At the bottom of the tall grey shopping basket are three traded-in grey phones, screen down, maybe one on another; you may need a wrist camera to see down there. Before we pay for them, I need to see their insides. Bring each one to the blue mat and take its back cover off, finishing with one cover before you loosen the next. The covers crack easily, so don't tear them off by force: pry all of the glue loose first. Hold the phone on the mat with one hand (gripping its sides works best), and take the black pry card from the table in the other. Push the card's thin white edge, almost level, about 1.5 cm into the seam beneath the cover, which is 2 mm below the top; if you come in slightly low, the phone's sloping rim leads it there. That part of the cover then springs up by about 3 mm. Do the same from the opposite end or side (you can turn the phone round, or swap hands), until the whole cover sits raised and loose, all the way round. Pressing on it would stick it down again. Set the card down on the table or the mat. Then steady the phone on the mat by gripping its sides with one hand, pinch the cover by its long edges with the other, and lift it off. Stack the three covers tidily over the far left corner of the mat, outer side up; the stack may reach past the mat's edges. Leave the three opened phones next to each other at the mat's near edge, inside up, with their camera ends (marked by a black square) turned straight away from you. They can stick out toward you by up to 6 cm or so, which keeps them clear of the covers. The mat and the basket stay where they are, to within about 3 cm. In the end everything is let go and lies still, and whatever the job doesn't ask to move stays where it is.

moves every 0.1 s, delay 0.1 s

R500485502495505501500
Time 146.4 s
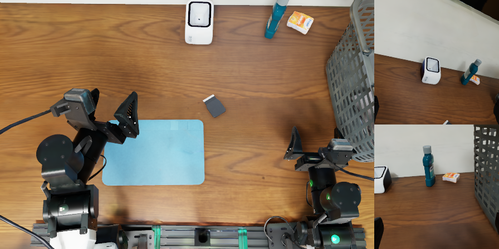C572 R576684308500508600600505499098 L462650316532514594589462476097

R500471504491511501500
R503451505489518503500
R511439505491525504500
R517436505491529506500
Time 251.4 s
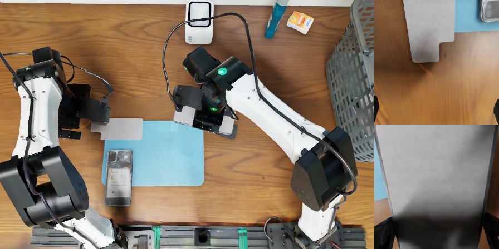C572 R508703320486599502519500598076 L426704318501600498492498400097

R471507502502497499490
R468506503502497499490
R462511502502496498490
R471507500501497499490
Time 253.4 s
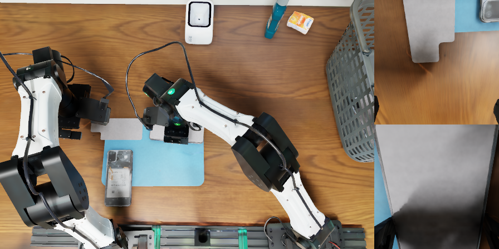C572 R490729318494600499507502600076 L426704318501600498492498400097

R502500496
R502501496
R502500496
R502501496
R502501496
R502500496
R502500496
R502500496500501499514
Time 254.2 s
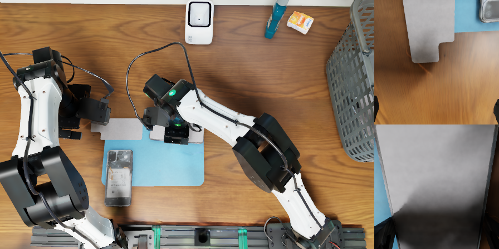C572 R490729318493600499507501600076 L426704318501600498492498400097

R502500496500501499514
R502501496500501499511
R502501494
R502501494
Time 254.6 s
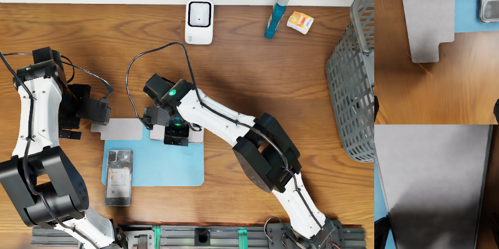C572 R490729319493600501508500600088 L426704318501600498492498400097

R502501493
R502501494
R502501494
R499487496501501502500
R497473498503501505500
R498461500505501509500 L515501500
R497448503508502513500 L530502500
R506452504508502518500 L541501500
R516463502506502521500 L542497502502497501500
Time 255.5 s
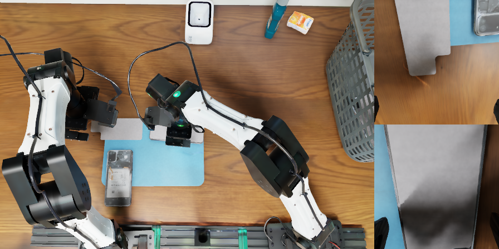C572 R491726318491600503508498600088 L431706317502600495490496401097

R527477499502503520500 L539493503504496501500
R530485496500502519483 L539491503505495501500
R527485494500501520483 L540490503505495501500
R524483493500500521492 L540490503505494501500
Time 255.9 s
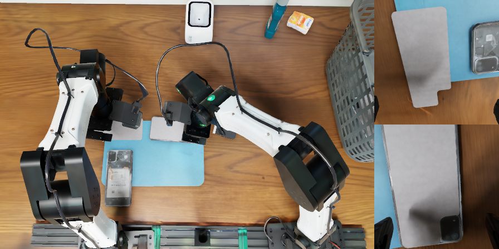C572 R501721320471595510514494599076 L447708317501600493487493401097

R524482494501499522500 L540491503505494501500
R523483494502499522500 L540491503505494500500
R523483494502499522500 L539491503505494500500
R522483493502499522500 L539492504505494500500
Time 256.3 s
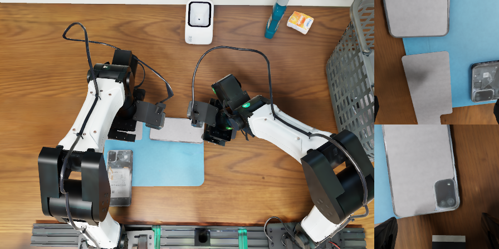C572 R513721319455588512519497598072 L462708317500600493487493401097

R522483494502499522500 L541493505505494500500
R522483494503498522500 L541493507505495500500
R521483494504498522500 L541494510504495499500
R519483494504498521500 L538494512504494499500
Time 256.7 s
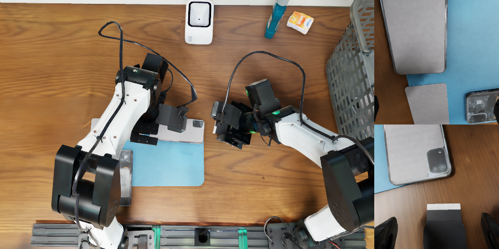C572 R524722319440579515524500597072 L475709315499600494487494401097

R514483495504497519500 L534494511504494499500
R510482496505497517500 L529493510504495499500
R503482497505497514500 L520492510504495499500
R504483497505497513500 L516492510504496499500
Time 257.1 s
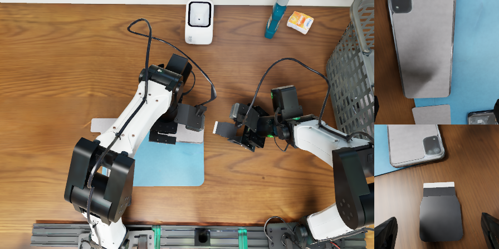C572 R531722318430569517526502597072 L486709316499600495489495401097

R505483499505498512500 L514492510504496499500
R506484499505498511500 L515493509504497499500
R505485499504498510500 L513493509503497499500
R504486499504498509500 L512493509503498499500
